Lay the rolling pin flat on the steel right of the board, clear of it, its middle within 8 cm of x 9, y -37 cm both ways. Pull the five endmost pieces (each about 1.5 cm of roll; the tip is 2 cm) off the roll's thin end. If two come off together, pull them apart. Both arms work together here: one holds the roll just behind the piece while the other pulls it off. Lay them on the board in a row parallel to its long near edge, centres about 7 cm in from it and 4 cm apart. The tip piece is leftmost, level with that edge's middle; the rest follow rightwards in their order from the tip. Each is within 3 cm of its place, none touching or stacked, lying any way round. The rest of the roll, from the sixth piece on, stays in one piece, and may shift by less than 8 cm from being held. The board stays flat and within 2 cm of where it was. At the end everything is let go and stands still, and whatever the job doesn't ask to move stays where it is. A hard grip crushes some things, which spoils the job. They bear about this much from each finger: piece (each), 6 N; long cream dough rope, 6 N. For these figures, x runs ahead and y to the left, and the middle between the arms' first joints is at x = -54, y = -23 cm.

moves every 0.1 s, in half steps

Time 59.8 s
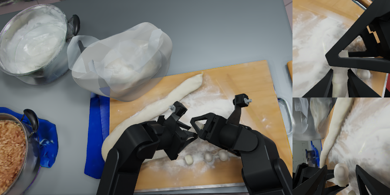C563 R489672300429551549552584487050e551656205 L488675295568569524555474421021e416662218

R498498499500502502469
R498498500499502502469
R496496499499500502476
R494496499500500502494
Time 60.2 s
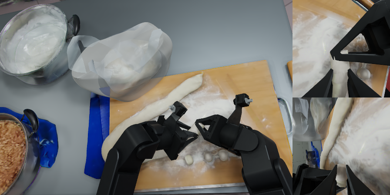C563 R490672301430551549552584487014e551656205 L488675295568569524555474421021e416662218

R496496499
R496498499
R496498499
R495500497
R496498499505496495500
R496498499511490487500
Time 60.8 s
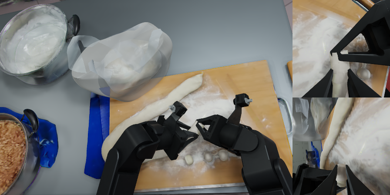C563 R489672301430551550553584489013e551655206 L488675295568569524555474421021e416662218

R500496500521484475500e533478517
R502498500525480465500e542470521
R504496499531474458500
R504496501535472457500
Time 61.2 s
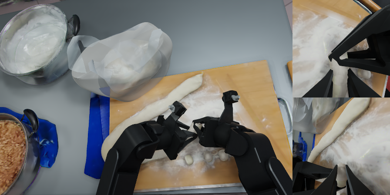C563 R488671301435557550571569513013e556651209 L487675295568570524555474421021e416662218

R506496501535472455500
R506496501534472453500
R509498502533474457500
R511498504530476460500
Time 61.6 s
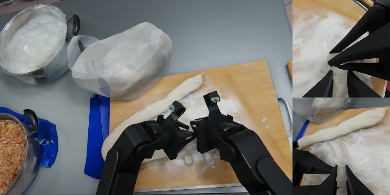C563 R487670301443563552582539542013e561645213 L487675295568569525556474421021e416662218

R522496507517488475500
R531492511506498490500
R547486509497506503500
R560478510490512511500
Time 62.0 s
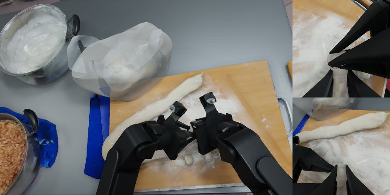C563 R488669300443565551581536546013e563643214 L488674295568569524555474420021e416662218

R554480512495510505500
R539488509502506500500 L497506503
R517494504 L497506503
R509492502 L496504501
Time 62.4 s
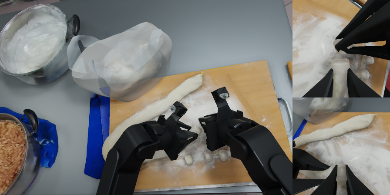C563 R493667301444564552582538542013e566643213 L488674295568569525555474420021e416662218

R511494504 L498504500
R511494504 L498504500
R511496504
R511498504
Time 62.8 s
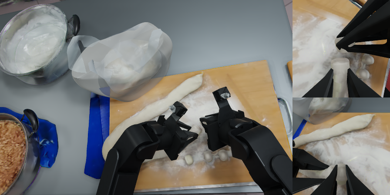C563 R494667302444564552582538542013e566643213 L488674295568569525555474420021e416662218

R505496503
hold
hold
hold
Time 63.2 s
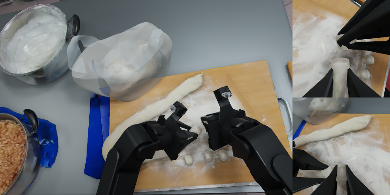C563 R494667302444564553583537542013e567643213 L488674295568569524555474420021e416662218

hold
R515504486503504495500 L500502502
R528508473508506490500 L502502501498500499500
R548516450514508482500 L502508500497498497500
R556532431513510478500 L502508501497498497500
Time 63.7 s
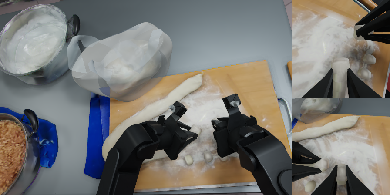C563 R503667297455565561589525539013e572644208 L488676295568569524555473421021e416662219

R551532420515510478500 L502510501495498495500e493496504
R548522425517510477500 L505512503495498495500e493496504
R531522433514506482500 L502516500
R524526445513506485500 L498516500500498498500
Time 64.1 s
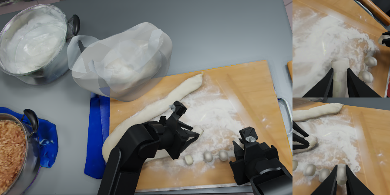C563 R514672285472563573594505533013e580649196 L489678295570567523556469423021e416662219

R504532464508504490500e498528464 L498514500
R488536476503500495500e484526477 L498510499
R485530489 L498508499500500502514
R485520497500502500500 L498506499500500502514
